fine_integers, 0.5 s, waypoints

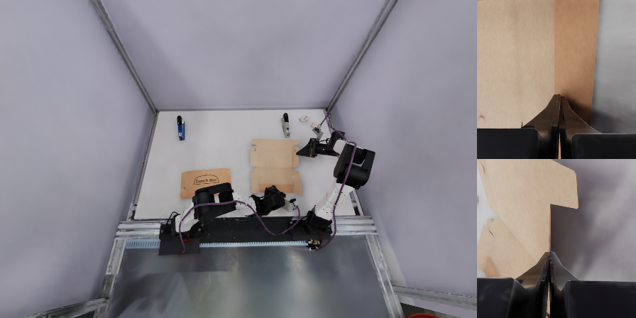R 384 -311 63, 46 78 -43, 37 -61 -70, 1. L 200 -160 17, 64 -59 -49, -60 0 -80, 0. Camera -140 39 951, 49 -1 -87, -3 -100 0
38447,-31078,6280,-20977,-1528,-7541,147,20016,-15983,1711,-14856,20666,-14549,0

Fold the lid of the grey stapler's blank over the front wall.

36131,-31006,8386,-19220,-4496,-12302,0,19857,-15401,940,-14984,20797,-14118,0
